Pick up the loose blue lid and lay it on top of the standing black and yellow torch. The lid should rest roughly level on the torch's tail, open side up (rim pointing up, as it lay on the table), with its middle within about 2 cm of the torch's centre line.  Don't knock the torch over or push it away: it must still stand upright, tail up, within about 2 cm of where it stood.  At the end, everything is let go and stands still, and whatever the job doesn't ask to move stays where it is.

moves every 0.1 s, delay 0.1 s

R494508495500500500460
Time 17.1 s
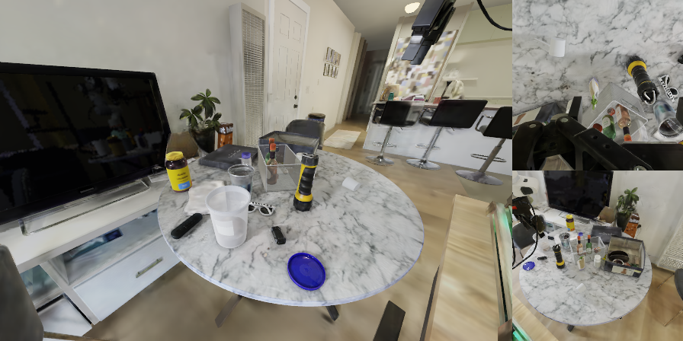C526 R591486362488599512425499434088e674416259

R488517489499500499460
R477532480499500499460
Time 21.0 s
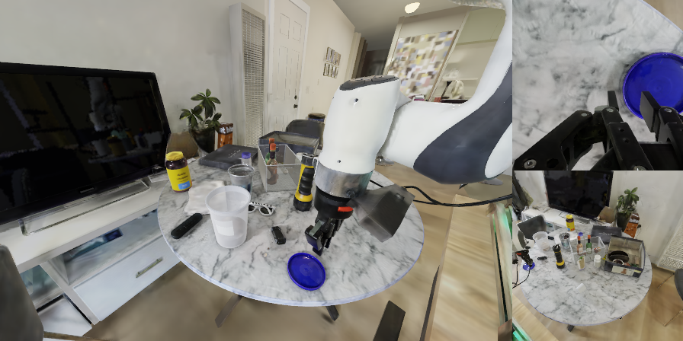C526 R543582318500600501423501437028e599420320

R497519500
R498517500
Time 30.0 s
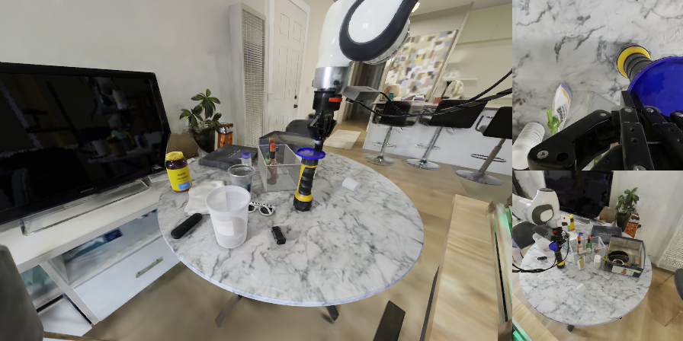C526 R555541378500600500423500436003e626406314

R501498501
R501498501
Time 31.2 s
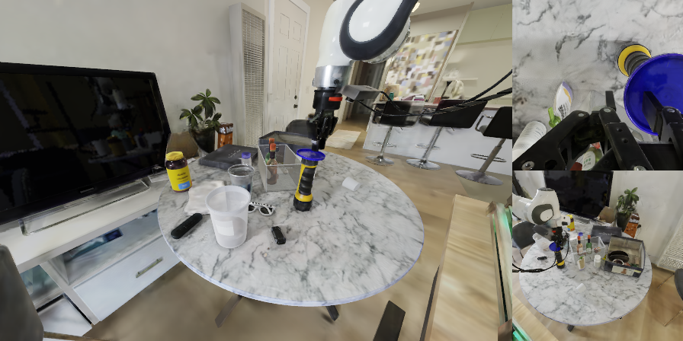C526 R555540378500600500423500436032e627406314

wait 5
R501494499
R501488499
R501474499
R501461498
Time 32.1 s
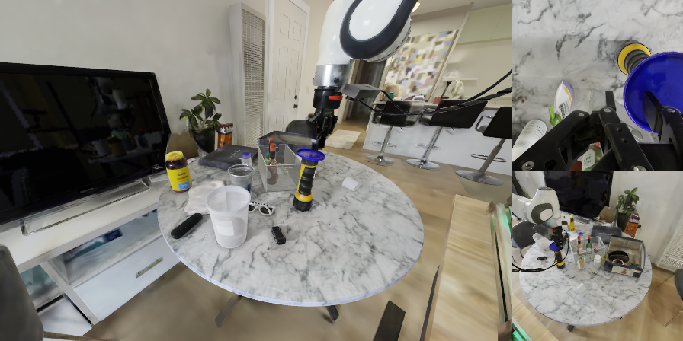C526 R554539379500600501423500436032e627406313

R500450498
R499443497
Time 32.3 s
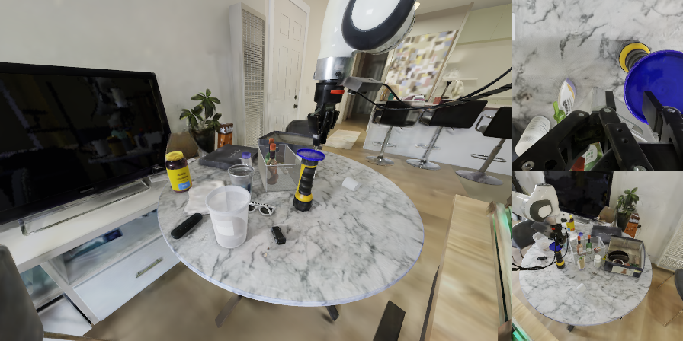C526 R555534379500600502423501437032e629405310

R499450497
R499460497498498501500
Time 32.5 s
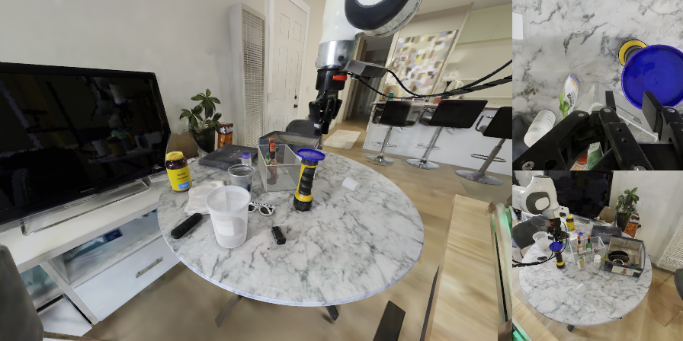C526 R555526379501600502422502438032e631404305

R499476497497498501500
R498489498496498501500
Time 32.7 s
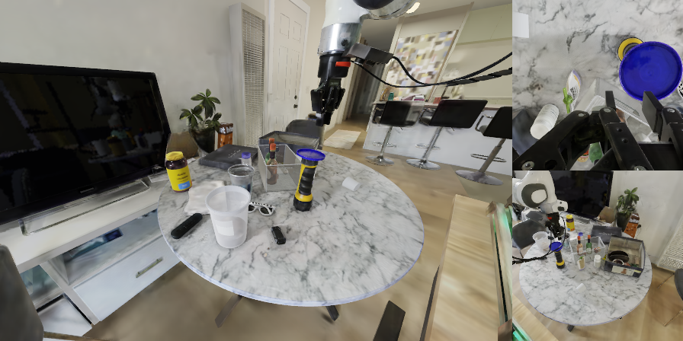C526 R555520379501600503422503438032e633403302

R498497498496498501500
R497500499496498501500
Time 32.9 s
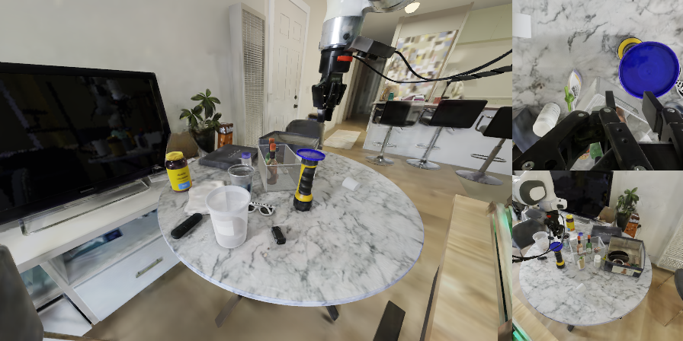C526 R555518378501600503421503438032e633403300

R497500499496497501500
R497500499496497501500
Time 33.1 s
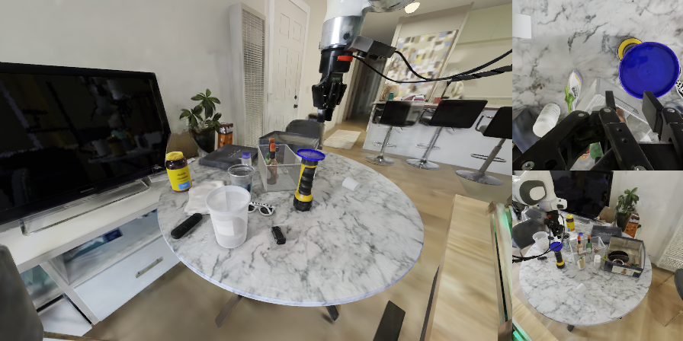C526 R555518378501600503421503438032e633403300

R497500500497498501500
R496501501
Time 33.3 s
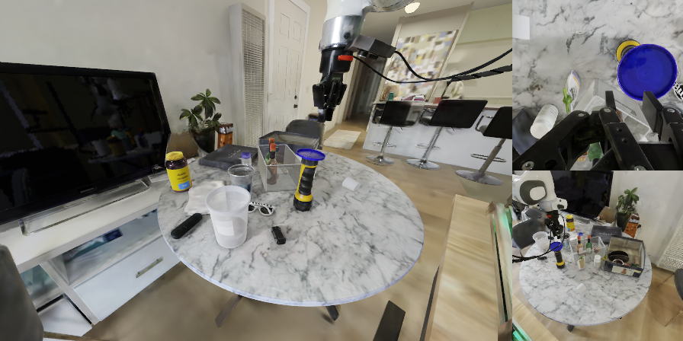C526 R556518378501600501422501437032e633403300

R496502501
R497502500
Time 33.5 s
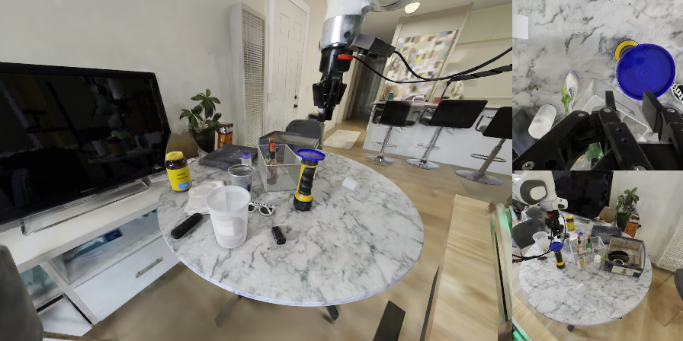C526 R555517378500600501423501437032e633403301

R498502500
hold
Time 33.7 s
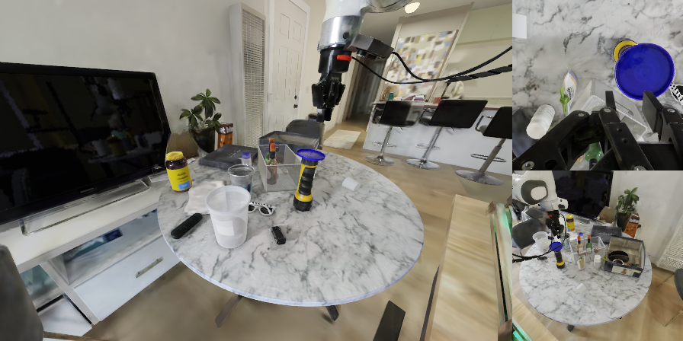C526 R555518378500600500423500436032e633403301

hold
hold
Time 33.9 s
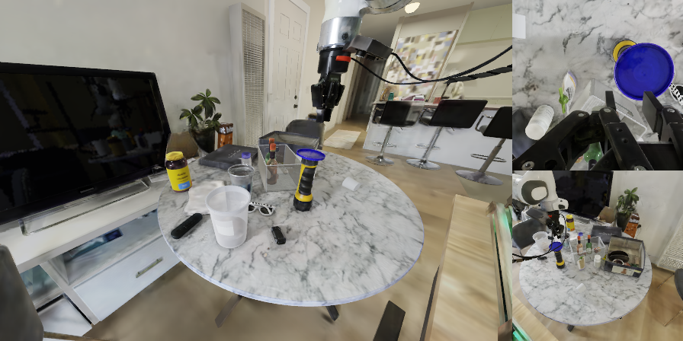C526 R554518378500600500423500436032e633403302

hold
hold
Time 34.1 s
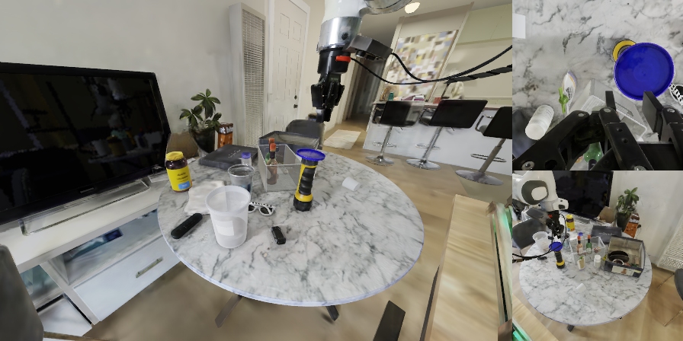C526 R554518378500600500423500436032e633403302

hold
hold
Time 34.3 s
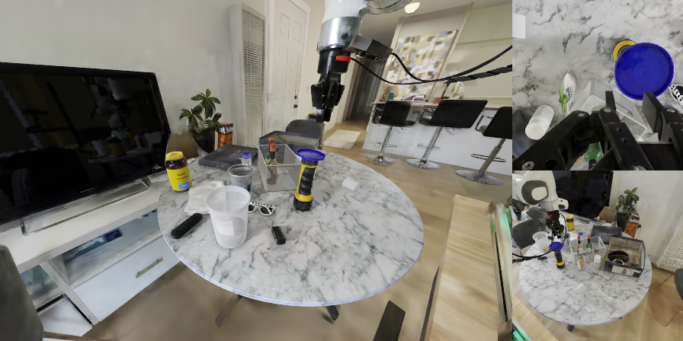C526 R554518378500600500423500436032e633403302

hold
hold
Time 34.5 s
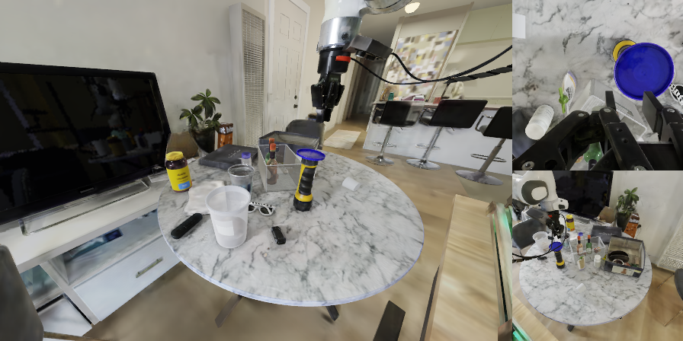C526 R554518378500600500423500436032e633403302

hold
hold
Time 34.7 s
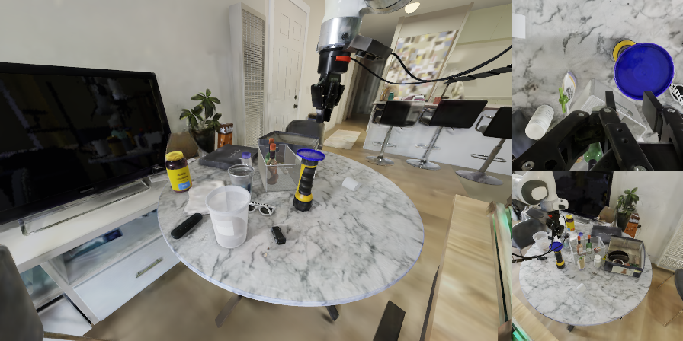C526 R554518378500600500423500436032e633403302

hold
hold
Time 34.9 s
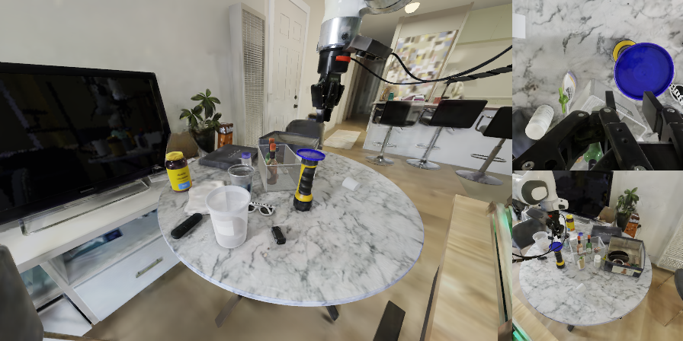C526 R554518378500600500423500436032e633403302

hold
hold
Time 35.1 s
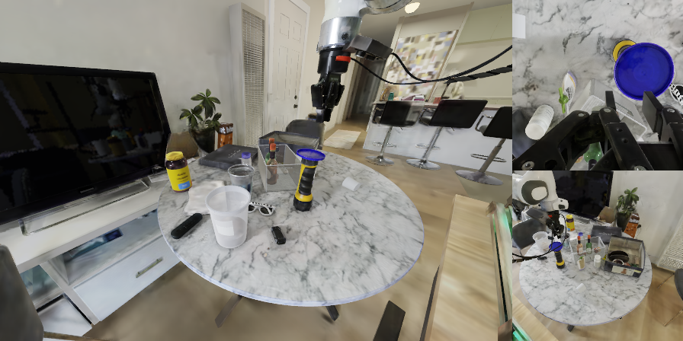C526 R554518378500600500423500436032e633403302

done
